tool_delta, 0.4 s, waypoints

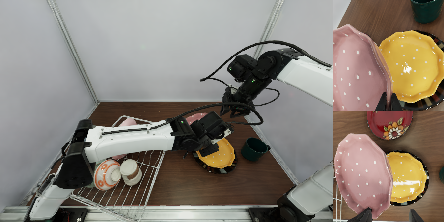R 253 334 386, -15 96 22, 98 18 -12, 43. L 177 419 318, 52 68 53, 36 38 -85, 5. Camera 582, 0 63 77, 100 0 0

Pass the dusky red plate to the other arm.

R500501562499494503501 L500500500500500500495
